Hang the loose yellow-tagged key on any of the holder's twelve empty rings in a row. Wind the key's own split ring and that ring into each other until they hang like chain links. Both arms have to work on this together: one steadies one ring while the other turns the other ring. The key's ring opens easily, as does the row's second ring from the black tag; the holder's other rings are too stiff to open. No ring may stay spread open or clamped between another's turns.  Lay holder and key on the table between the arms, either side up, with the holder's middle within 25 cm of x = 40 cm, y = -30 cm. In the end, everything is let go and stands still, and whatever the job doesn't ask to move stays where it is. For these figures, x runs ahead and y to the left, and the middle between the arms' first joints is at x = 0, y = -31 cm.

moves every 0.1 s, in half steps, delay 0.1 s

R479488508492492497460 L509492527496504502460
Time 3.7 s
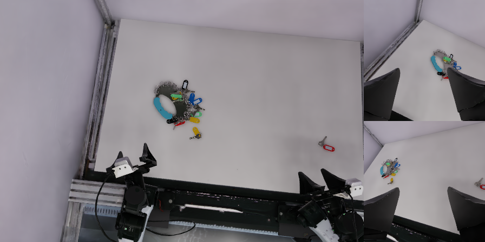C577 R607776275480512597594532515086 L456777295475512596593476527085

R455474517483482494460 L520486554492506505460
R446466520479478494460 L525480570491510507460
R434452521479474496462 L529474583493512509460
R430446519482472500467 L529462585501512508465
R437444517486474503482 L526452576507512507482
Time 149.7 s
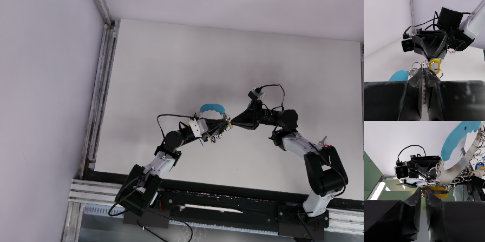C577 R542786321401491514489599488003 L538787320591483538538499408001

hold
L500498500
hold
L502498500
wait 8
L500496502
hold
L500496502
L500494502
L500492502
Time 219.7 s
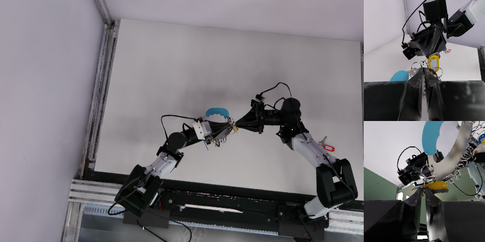C577 R546786318401509506505585448003 L541787316593483534534498406001

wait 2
R502500500
R500500500496500498499
R500498500494500499498
R500498500492500499499
hold
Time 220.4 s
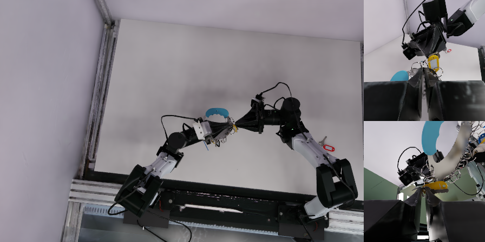C577 R546786318401510505505584446003 L541787316593483534534499406001

hold
hold
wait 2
R500494498
R500492496
R499490494
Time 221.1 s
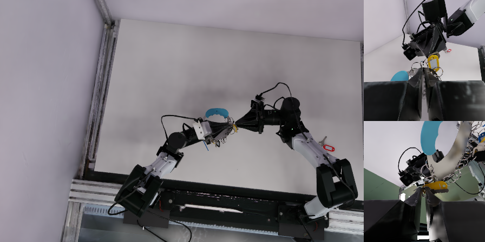C577 R546786318401510505506583444003 L541787316593483534534498406001

R499488492
R499490494
R501494494
R500498496
R500502496
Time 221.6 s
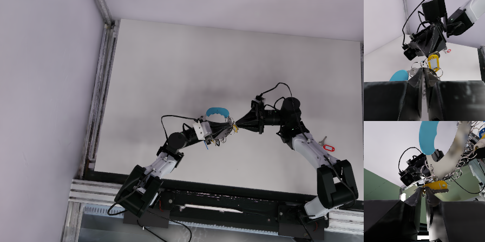C577 R546785318401510505506583444003 L541787316593483534534499406001

R500502496
R500504496
R500504496
R500504496
R500504496
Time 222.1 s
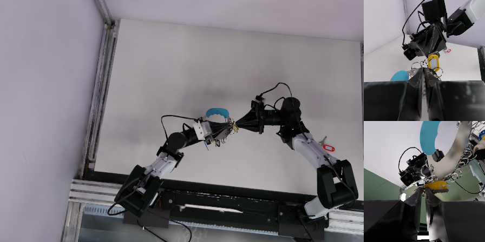C577 R546785318401510505506583444003 L541787316593483533534499406001

R500504496
R500504496
R500504496
R500504496
R500502496
